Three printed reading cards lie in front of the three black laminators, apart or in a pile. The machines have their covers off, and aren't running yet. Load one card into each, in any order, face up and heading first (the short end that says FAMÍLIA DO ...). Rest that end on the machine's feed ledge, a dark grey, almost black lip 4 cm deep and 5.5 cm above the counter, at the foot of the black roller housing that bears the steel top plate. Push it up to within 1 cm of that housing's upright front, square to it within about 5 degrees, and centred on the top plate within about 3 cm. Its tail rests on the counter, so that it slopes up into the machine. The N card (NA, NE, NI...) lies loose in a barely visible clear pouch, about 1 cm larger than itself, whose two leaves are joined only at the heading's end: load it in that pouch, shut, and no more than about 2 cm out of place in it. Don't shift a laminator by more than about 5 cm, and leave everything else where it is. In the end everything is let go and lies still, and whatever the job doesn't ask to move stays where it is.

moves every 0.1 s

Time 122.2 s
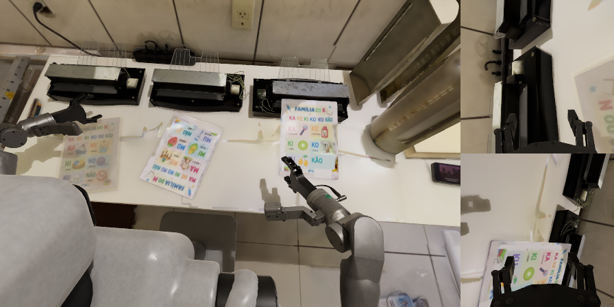C568 R539663301469561573476420556073e548616174 L370675366559545567497584446072e336648240

L500509521506514524500e492483533
L495507516504512521500e493484527
L491506513503509518500e494486521
L492503509502506513500e496489514
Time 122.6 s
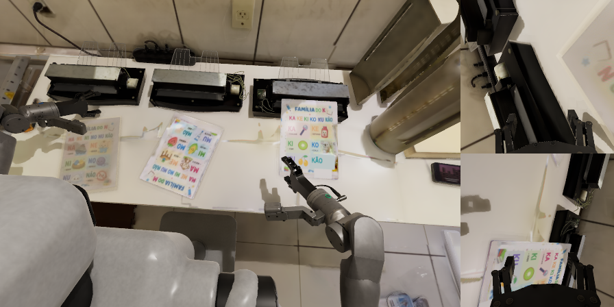C568 R539663301469561573476420556073e548616174 L368679372554558561465581454072e334643250

L494502505501503507500e497493508
L497500502500501503500e499497503
hold
hold
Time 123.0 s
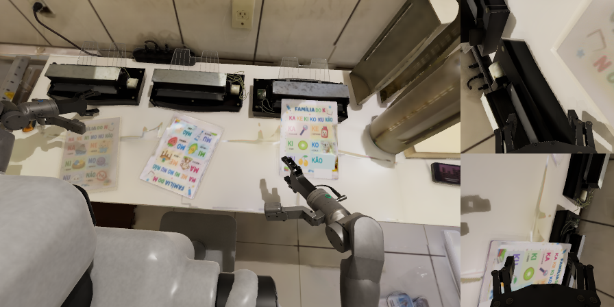C568 R539663301469561573476420556073e548616174 L367679373553560560460580455072e333641252

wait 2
L500501500
L500503500
L500505500
L501506500
